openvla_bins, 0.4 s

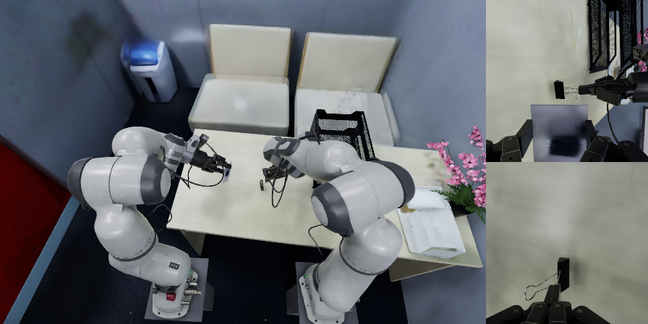R 117 83 1204, -39 49 78, 91 11 39, 2. L -76 33 1160, 85 35 40, 52 -37 -77, 64. Camera 1163, -2 -53 -85

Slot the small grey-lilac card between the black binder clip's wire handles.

124 131 135 118 120 145 1 129 123 124 119 128 114 69
